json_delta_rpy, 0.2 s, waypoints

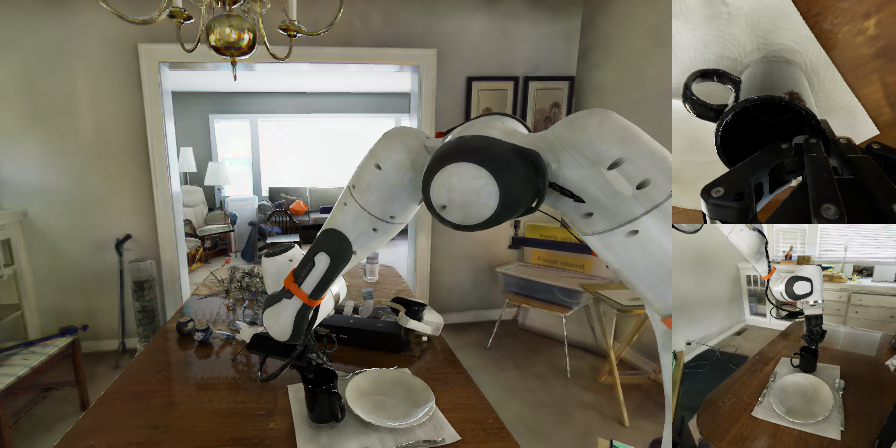R 660 -24 94, 1 -22 -98, 98 20 -4, 7. Camera 138 536 611, 60 -78 -18, -79 -61 -1

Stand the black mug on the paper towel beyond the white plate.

{"arm": {"position": {"x": 4.6, "y": 3.2, "z": -11.9}, "rotation": {"roll": 1.1, "pitch": -1.8, "yaw": -1.2}, "grip": 0.00}}
